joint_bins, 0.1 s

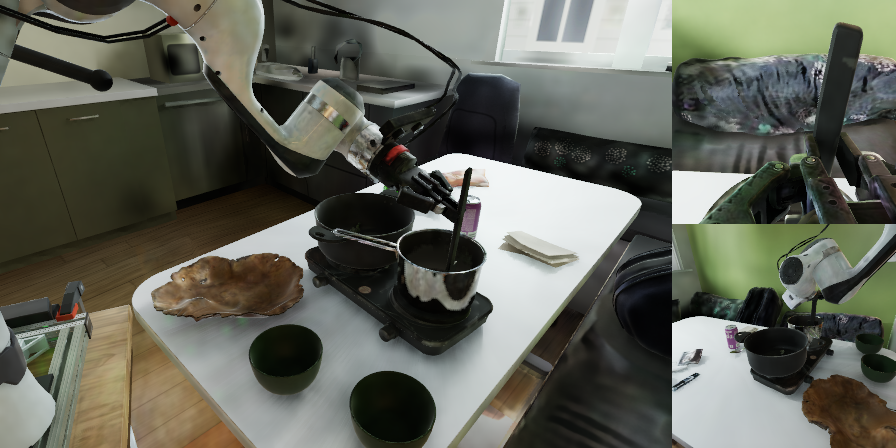R joints 24 30 -10 -101 -76 118 -53, 723 -1 265, 45 -80 -39, -88 -48 -2, 21. Camera 296 -521 567, 33 83 -45, 93 -37 0

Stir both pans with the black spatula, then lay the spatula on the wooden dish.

130 134 130 139 132 123 124 0
